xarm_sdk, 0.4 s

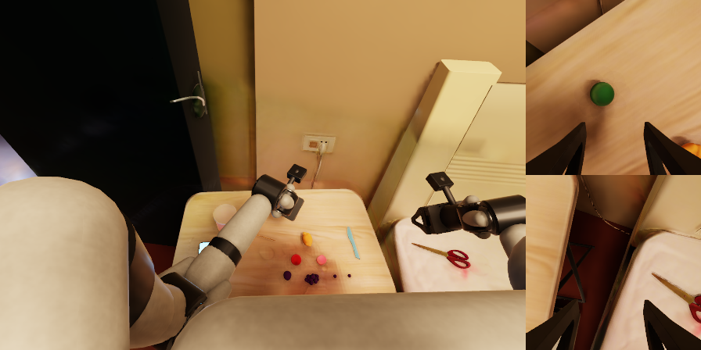R 451 -386 114, 52 9 -85, 18 -98 1, 52. L 534 -30 69, 45 -31 -84, -58 -82 -1, 46. Base. Camera 62 61 702, 69 -2 -72, -2 -100 0
right.set_servo_cartesian([451.3, -385.6, 113.9, 179.5, -32.0, 10.9])
right.set_gripper_position(488)
left.set_servo_cartesian([534.3, -30.3, 69.1, -179.2, -33.0, -35.6])
left.set_gripper_position(434)
base.move(0.0, 0.0, 0.0)

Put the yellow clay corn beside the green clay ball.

right.set_servo_cartesian([451.3, -385.8, 113.8, 179.4, -31.9, 10.9])
right.set_gripper_position(490)
left.set_servo_cartesian([480.4, -43.8, 73.1, -179.2, -32.7, -31.6])
left.set_gripper_position(526)
base.move(-0.2, 0.1, 0.0)
